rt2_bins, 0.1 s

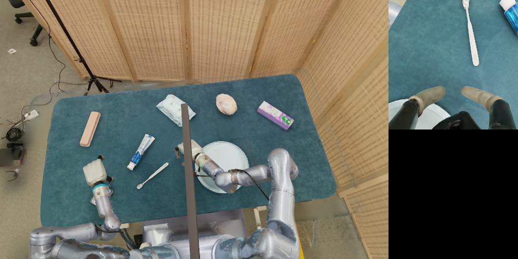R 390 31 111, -20 39 -90, 88 47 0, 22, tips 6 100 114, -5 119 144, -13 81 90, -30 76 87, -48 78 84. L 382 358 129, 39 -26 -88, 88 37 28, 86, tips 8 71 137, 22 145 143, 29 76 97, 41 77 77, 57 76 69. Camera 19 -9 1231, 42 -3 -91, -9 -100 -1

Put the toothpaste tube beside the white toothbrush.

0 128 116 128 130 129 124 206 128 128 128 128 128 128 128 128 128 128 128 128 128 128 128 133 122 125 126 131 137 41 128 128 128 128 128 128 128 128 128 128 128 128 128 128 128
